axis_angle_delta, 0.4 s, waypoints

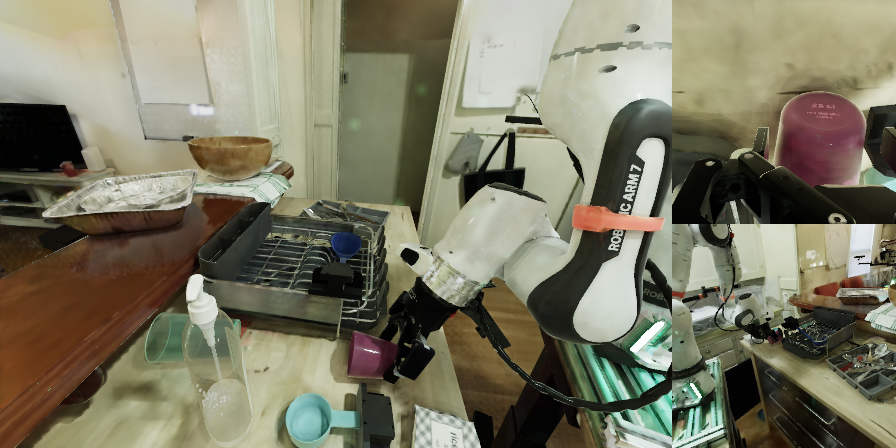R 426 273 36, 36 22 -91, -33 94 10, 80. Camera 385 610 458, 36 -82 -44, -91 -41 3

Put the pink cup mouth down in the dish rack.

position: 0.6 -0.1 -1.0; rotation: -0.48 -0.87 -0.04 1.7; gripper: 8.0
